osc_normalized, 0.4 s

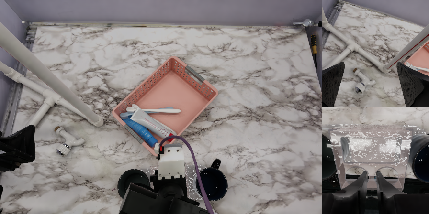R 145 -25 122, 47 2 -88, 11 -99 4, 15. L 255 335 272, 98 6 -20, 11 -96 27, 86. Camera 148 0 756, 34 1 -94, 2 -100 0

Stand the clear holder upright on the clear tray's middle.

[-0.003, -0.013, -0.090, -0.007, 0.004, 0.003, 1.00, 0.000, 0.000, 0.000, 0.000, 0.000, 0.000, -1.00]
